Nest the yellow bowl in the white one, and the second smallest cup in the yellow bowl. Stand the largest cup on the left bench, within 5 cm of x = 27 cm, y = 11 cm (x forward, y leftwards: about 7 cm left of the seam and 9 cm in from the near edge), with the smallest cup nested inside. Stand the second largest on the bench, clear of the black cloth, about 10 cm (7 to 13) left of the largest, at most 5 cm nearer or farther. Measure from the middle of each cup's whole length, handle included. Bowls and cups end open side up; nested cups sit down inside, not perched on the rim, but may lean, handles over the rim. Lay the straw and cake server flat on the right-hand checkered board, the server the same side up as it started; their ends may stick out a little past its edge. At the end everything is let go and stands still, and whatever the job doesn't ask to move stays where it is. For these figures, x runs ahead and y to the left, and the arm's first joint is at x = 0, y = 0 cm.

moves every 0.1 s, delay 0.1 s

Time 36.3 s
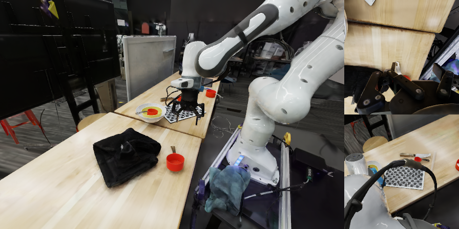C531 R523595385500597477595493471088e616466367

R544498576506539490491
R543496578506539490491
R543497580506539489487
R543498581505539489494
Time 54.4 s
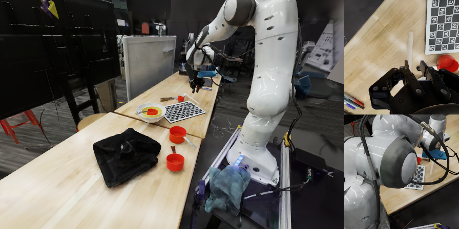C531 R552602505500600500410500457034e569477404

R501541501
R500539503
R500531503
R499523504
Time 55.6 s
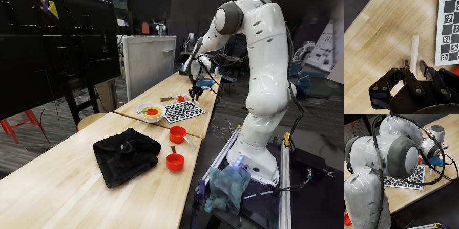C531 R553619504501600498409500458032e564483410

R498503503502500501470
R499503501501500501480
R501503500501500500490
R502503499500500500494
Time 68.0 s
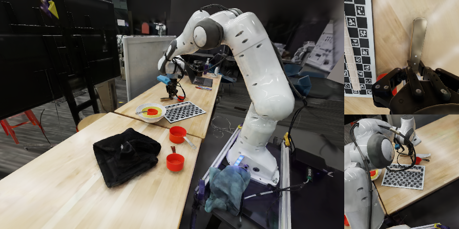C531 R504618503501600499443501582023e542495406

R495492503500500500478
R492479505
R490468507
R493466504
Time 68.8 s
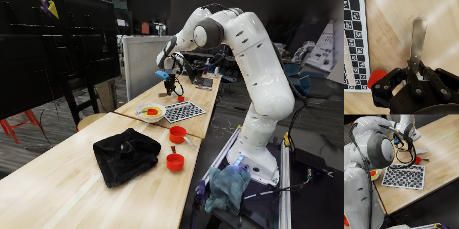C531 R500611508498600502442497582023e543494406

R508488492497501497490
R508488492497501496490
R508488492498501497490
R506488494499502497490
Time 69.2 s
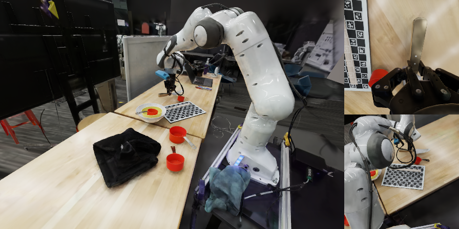C531 R500610507499600501442499581023e543494406

R503491494
R502495495
R501500496
R502503497
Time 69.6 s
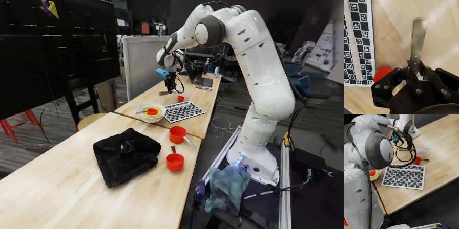C531 R501607506501600500443500582023e544493405

R502503498
R502502500
hold
hold
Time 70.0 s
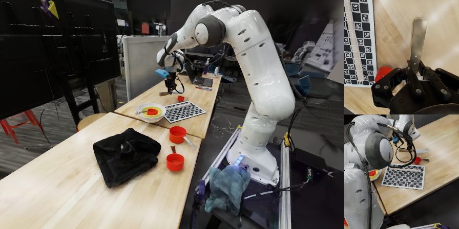C531 R502608505501600499444501583023e544492404

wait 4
R499495499
R500489498
R505482482
R511477467
R519480442
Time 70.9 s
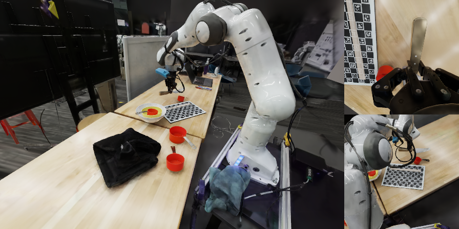C531 R502605504502600500443501582023e545490402

R524484423499502502490
R529491407499502502490
R532494399499503503490
R533497396499503503490
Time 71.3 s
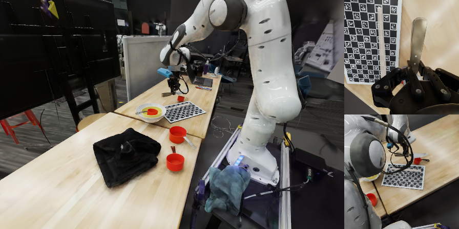C531 R509601486503600501444501583023e553478391

R533497396499503504490
R529503407499502505490
R525507418499502506490
R517515444499502506490
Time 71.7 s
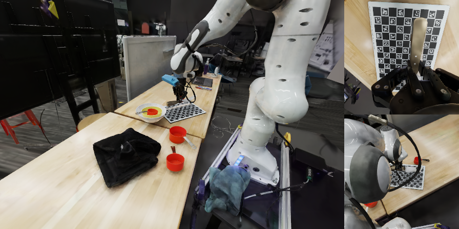C531 R519604457505600500446502584023e571467381

R510521466500502505490
R504521487501502504490
R500520501502502502490
R497517508
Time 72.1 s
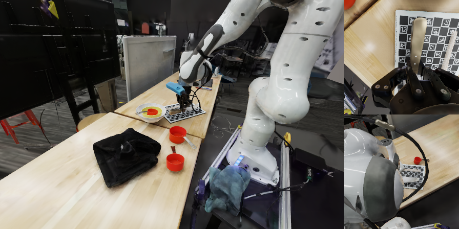C531 R523610442501600499446501584023e580465380

R496515512
R496511514
R496507514
R495504513
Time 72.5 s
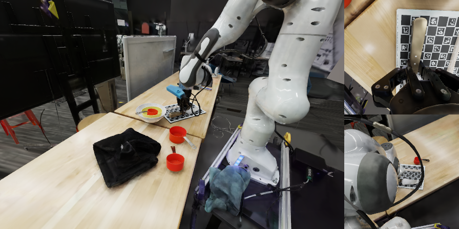C531 R524614442500600499447501584023e576465380

R494501513
R494500513
R495500512
R496501510501500500521
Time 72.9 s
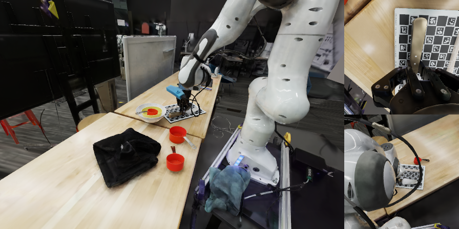C531 R523615443500600500447500585023e574466380

R498501507500500499521
R500501504500500499521
R502501501500500499512
R503500499
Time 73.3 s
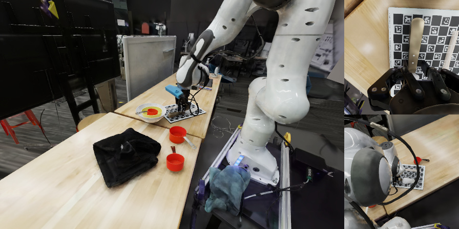C531 R521615445500600501447499584042e572466380

R503500498
R502499498
R502499498
R501499498
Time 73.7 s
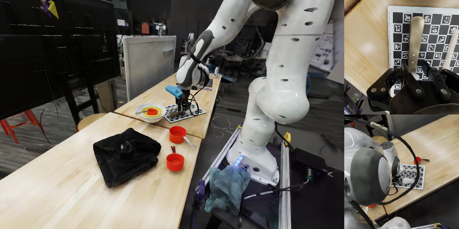C531 R522615446500600501447499585044e571467380

R501499497
R501499497
R501499498
R501499498
R501499498
R501499498
R501499498
R501499498
R500499499
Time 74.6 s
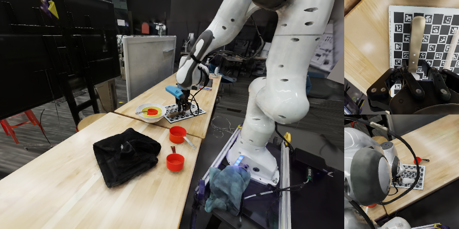C531 R522615445501600501446500584044e571466380

R500493499
R500488499
R500474501
R501463502499501502500
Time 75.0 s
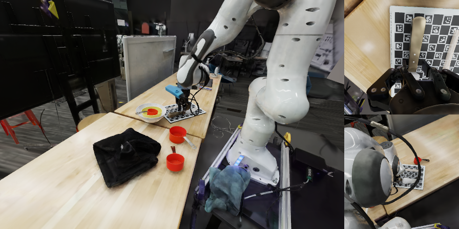C531 R522614445501600501446500584044e574466380

R503455517498501504500
R504452531496501506500
R508458554494501509500
R511467571492499511500
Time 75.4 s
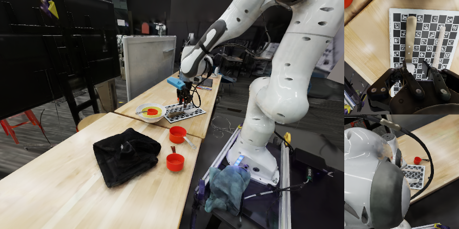C531 R523602450498600498447500585044e584464380

R511480583490497512495
R510491591491496511495
R507503591493496508495
R503512587495495505500
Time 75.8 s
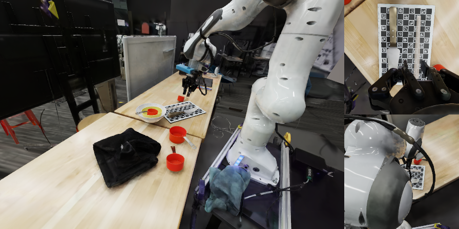C531 R529592470481597486447501585038e581466384

R499523574497495501500
R495530561498495500500
R492532543499496499500
R490530529500497498500
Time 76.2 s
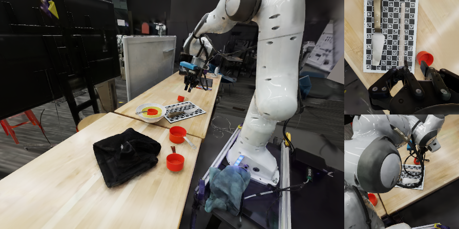C531 R533594488476595482445502584037e565473395

R489522519
R489515513
R489509511
R490507510
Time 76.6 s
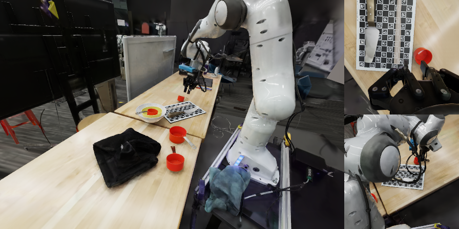C531 R533598492479596481444504583037e560478399

R491507509
R492508508
R493509507
R496508505
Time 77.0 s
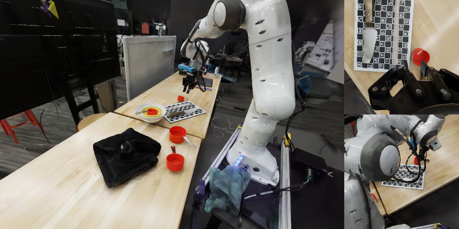C531 R531599493478596481444503583037e559479400

R498505504
R499501502
hold
R500497499
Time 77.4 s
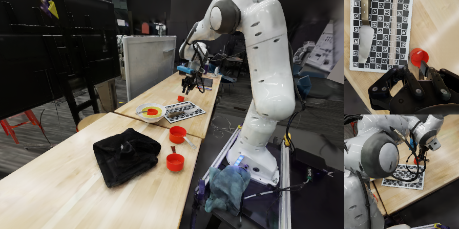C531 R530601495479596482443503582037e557481401

R501497499
R501498498
R500498498
R499498497
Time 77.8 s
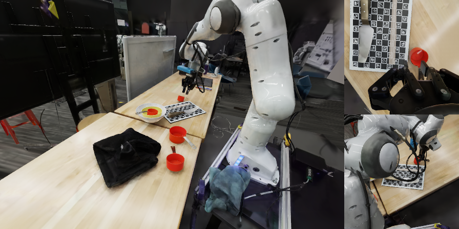C531 R530601495479596482443503582037e557481401

R499498497
R499498497
R499498497
R497503496
R496509494500501501500
R494519492
R494529491500502500500
R497532495
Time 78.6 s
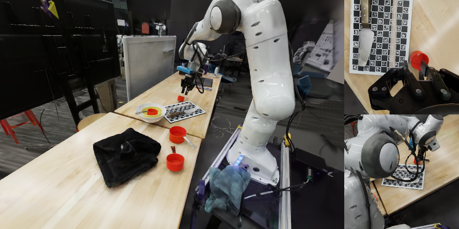C531 R528602493477595480444503583037e556481401

R499532499502501499500
R502529502503501498500
R503526504503501498500
R504520505503501498500
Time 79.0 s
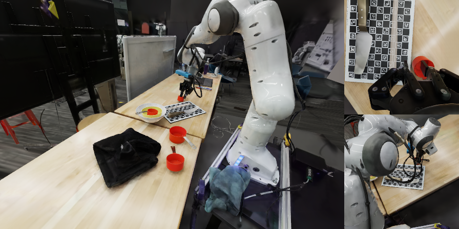C531 R526608490476595479444504583037e555482402

R504515506503501498500
R505512506503501498464
R505510506503501498463
R505510506503501498467
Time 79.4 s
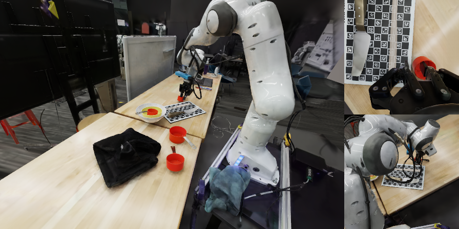C531 R526610490476595480444504583029e554483402

R505510506502501498477
R504510504502500498487
R503508503
R503508502
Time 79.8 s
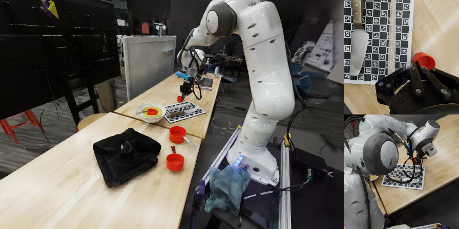C531 R526611491476595481445502583004e554483402

R503508501
R503502501
R503496501
R502481498
R502466495
R500453477501499498496
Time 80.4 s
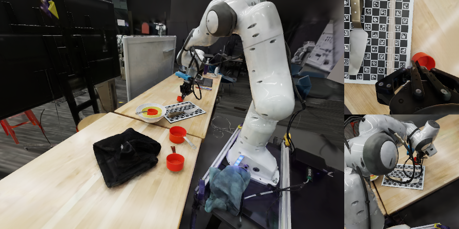C531 R526611491477596482444502583004e554482402

R496443459502499498496
R492445431504496498496
R490452410506495498496
R490465395508492498496
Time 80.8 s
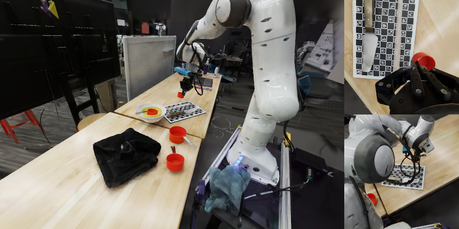C531 R526600485483598487442501581004e562475393

R489475387509491499496
R489482384509490500496
R489485386510489501496
R490486390510489500496
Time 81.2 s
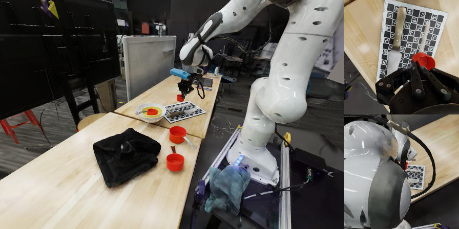C531 R523595457493600496433498574004e585464380

R493487396511490499496
R497489402512491497496
R499491407512491496496
R500492410512492495496
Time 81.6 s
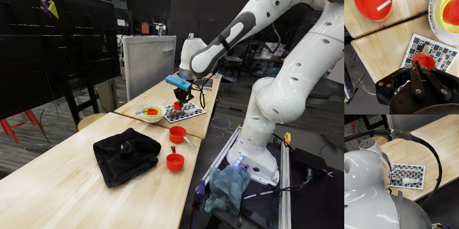C531 R518594424497600506423494564004e604463370

R502492414512492493496
R504492421510494493496
R503491428508496494496
R503495443505499496496
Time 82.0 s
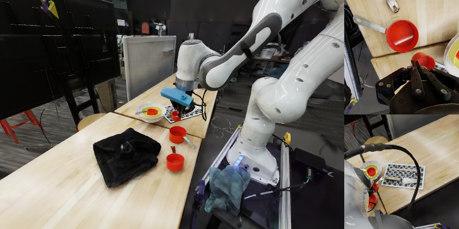C531 R515594397501599516417492554004e610464362

R503499453503501497496
R505502470502502498496
R506505483501503498496
R506503492500503498496
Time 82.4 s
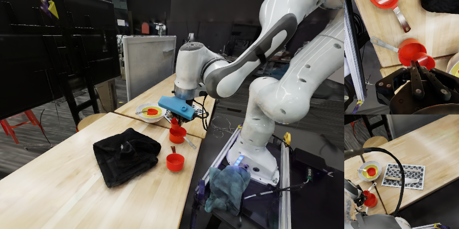C531 R515595383502598520415491552004e611464360

R504501496500503499496
R502499497
R501498497
R501498497
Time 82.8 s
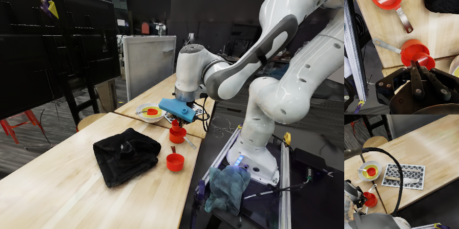C531 R516596382503598520415492552004e611464360

R501498497
R501498497
R502498498
R502498500
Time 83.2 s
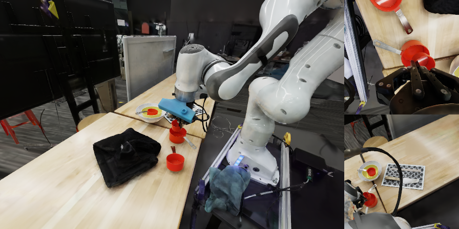C531 R516596381503598520416492553004e611464360

R502498501
R502498502
R501498502
R500497501
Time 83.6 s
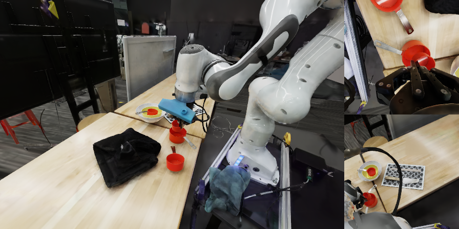C531 R516597381504598520416492554004e611464361

R500497501
R499497501
R499498501
hold
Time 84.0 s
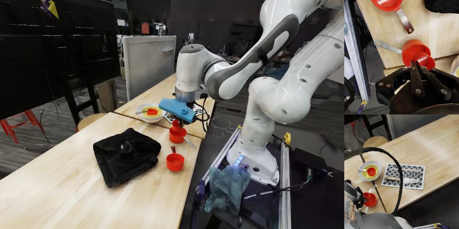C531 R516596381504598520416492554004e611464361

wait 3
R500504500500498500496
R500509500501497500496
R500520500501497501496
R500531500501497501496
R499537501501497501496
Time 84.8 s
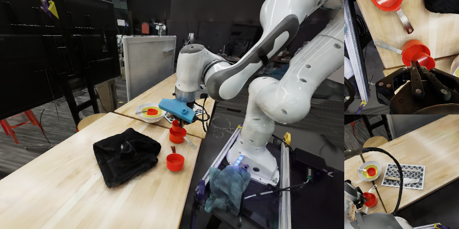C531 R516597381503598520416492553004e610464361

R500540502
R499534502
R498529501
R498521500
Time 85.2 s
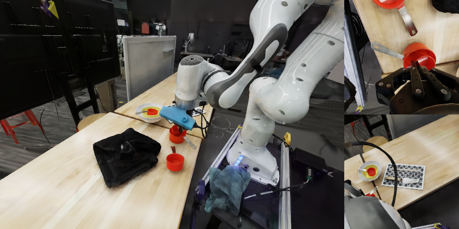C531 R517605381503598520415492552004e602463361

R497514500
R497510500
R496507500
R496507500501500502514
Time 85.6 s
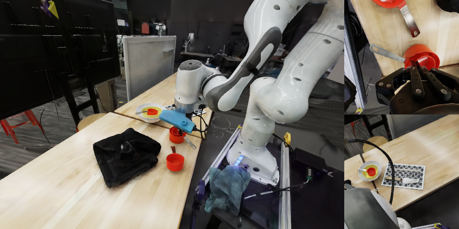C531 R517608381504598520415493552004e598462362

R496507500501500502509
R498507500501500501508
R500506500
R501504500
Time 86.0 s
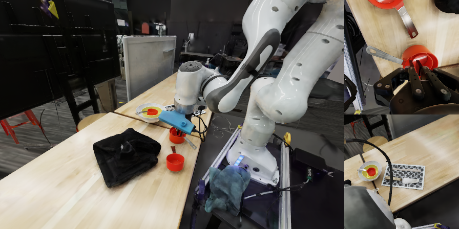C531 R516609381502598521415491552013e597462361

hold
hold
hold
hold
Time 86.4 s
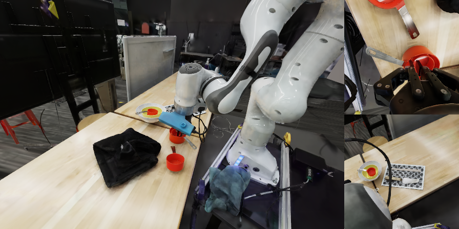C531 R516610381502598521415491552013e595462361

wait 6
R500494499
R500489498
R500475495
R501463491
R502444490495499500500
R502429490491499500500
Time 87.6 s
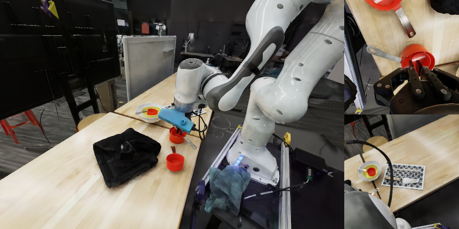C531 R515604381502598522416490553013e602463360

R504424491485498501513
R505425491481498502513
R506437490482497502540
R506448489484497501533
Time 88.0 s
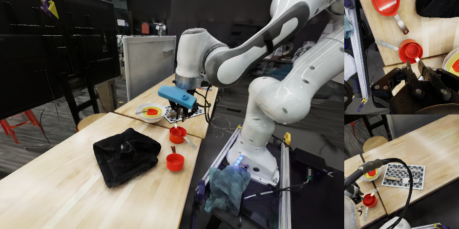C531 R514584381500599513416493554026e621467360

R506464487488497500540
R505476487490497499540
R504487487492497498540
R503494488493497497535
